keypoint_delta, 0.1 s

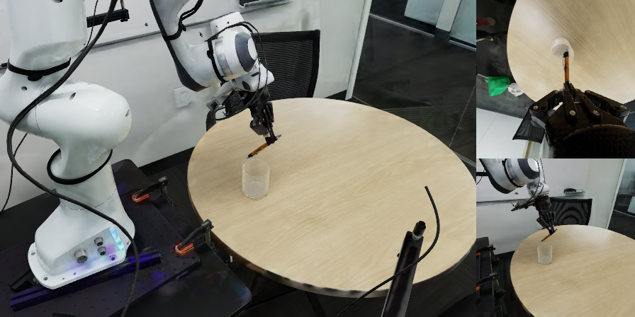R 90 620 871, 35 92 -15, 32 3 95, 10. Camera 815, 0 62 78, 100 0 0

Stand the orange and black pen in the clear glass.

R497492490508499511503497493
